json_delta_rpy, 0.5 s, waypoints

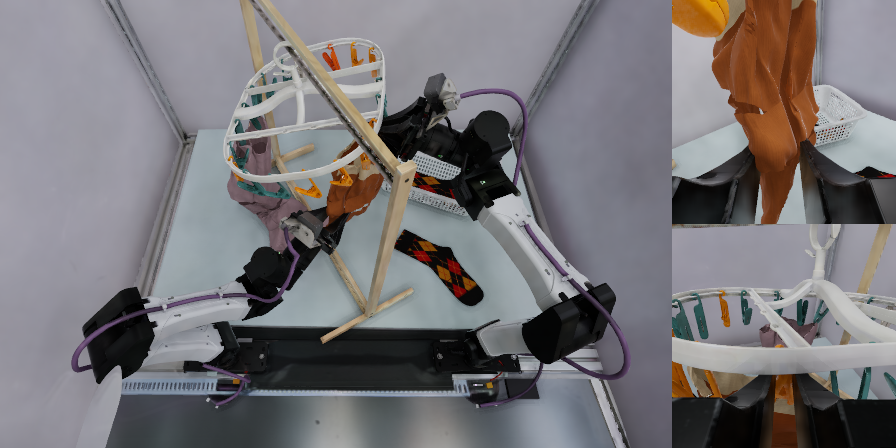R 317 -34 470, 32 92 21, 94 -34 7, 13. L 243 26 309, 73 -60 32, -62 -79 -6, 29. Camera -185 19 967, 51 2 -86, 1 -100 -2

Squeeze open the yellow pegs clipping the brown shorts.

{"right": {"position": {"x": 0.3, "y": 0.9, "z": -6.2}, "rotation": {"roll": -1.0, "pitch": 0.6, "yaw": 0.0}, "grip": 0.06}, "left": {"position": {"x": 0.6, "y": 0.6, "z": -0.2}, "rotation": {"roll": 0.0, "pitch": 0.0, "yaw": 0.3}, "grip": 0.17}}
